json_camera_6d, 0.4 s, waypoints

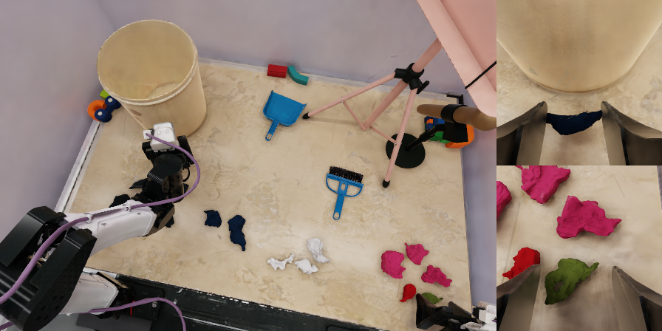R 458 331 649, 19 -63 75, 97 21 -7, 70. L -210 -59 747, -19 -79 58, 98 -18 7, 52. Camera 755, 0 -33 -94
{"right": {"position": [0.458, 0.331, 0.649], "rotation": [0.117, -0.744, -0.658, 0.974, 0.214, -0.069], "gripper": 0.070}, "left": {"position": [-0.210, -0.059, 0.747], "rotation": [-0.045, -0.587, -0.809, 0.981, -0.177, 0.073], "gripper": 0.052}}

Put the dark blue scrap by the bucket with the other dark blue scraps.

{"right": {"position": [0.456, 0.315, 0.614], "rotation": [0.115, -0.746, -0.655, 0.974, 0.213, -0.071], "gripper": 0.070}, "left": {"position": [-0.204, -0.052, 0.706], "rotation": [-0.036, -0.587, -0.809, 0.982, -0.171, 0.081], "gripper": 0.048}}
